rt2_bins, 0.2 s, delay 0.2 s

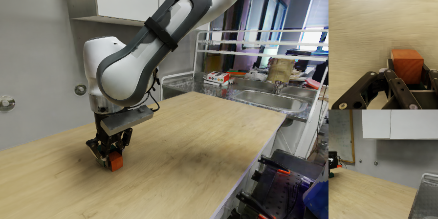R 527 337 26, 0 0 -100, 0 100 0, 39. Camera 119 557 370, 63 -69 -37, -73 -68 2

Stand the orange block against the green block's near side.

0 127 127 129 128 128 126 88
